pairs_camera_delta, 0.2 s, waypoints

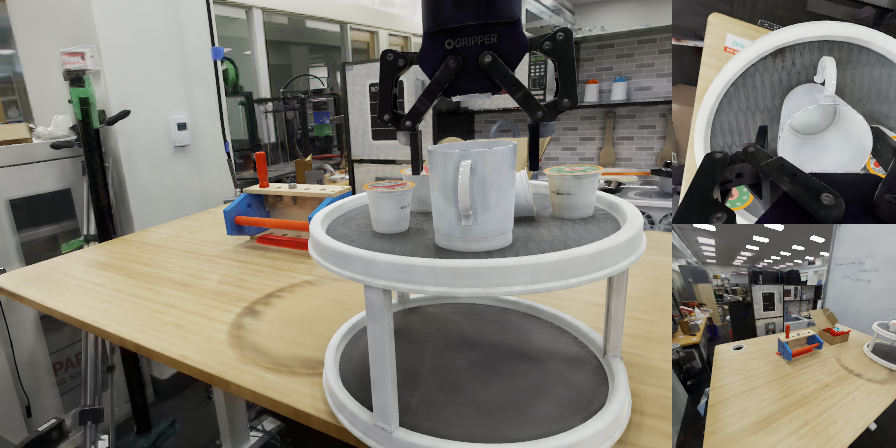R 115 -43 393, 9 96 27, -95 0 32, 88. Camera 310, -9 -96 -27

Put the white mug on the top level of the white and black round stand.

position x=-2 y=-20 z=-6 rotation rx=-0.2 ry=-0.1 rz=+0.1 grip=+1
